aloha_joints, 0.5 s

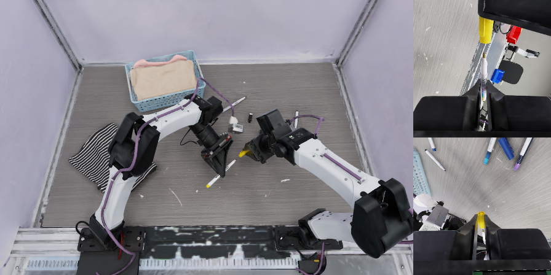R joints 28 73 48 -35 3 83, 259 -130 120, 46 20 -86, -70 -52 -50, 12. L joints -41 128 99 -70 60 10, 185 -44 114, -62 -60 -51, -35 -36 86, 9. Camera -159 -9 949, 49 1 -87, 0 -100 -2
[-0.712, 2.238, 1.735, -1.219, 1.043, 0.169, 0.10, 0.496, 1.275, 0.837, -0.614, 0.048, 1.452, 0.14]

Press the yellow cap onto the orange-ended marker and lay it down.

[-0.712, 2.237, 1.735, -1.219, 1.043, 0.169, 0.00, 0.536, 1.272, 0.835, -0.615, 0.048, 1.454, 0.00]
